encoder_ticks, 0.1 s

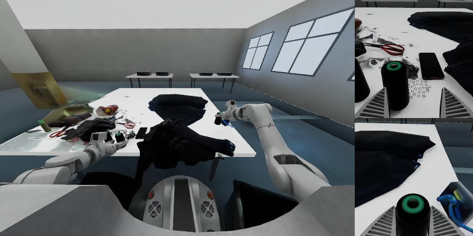R joints -57 -22 2 -95 16 -64 10, 522 -338 160, 84 7 -54, 8 -100 1, 52. L joints 110 13 -32 -136 -17 54 -20, 263 413 103, 88 -1 -47, -1 -100 1, 85. Base. Camera -238 26 576, 87 0 -50, 0 -100 0
1394,1794,2072,970,2225,1319,2163,52,3295,2194,1689,503,1860,2661,1823,85,0,0,2048

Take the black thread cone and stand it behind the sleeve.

1397,1810,2087,1041,2211,1378,2141,11,3265,2208,1690,605,1876,2602,1817,86,0,0,2048
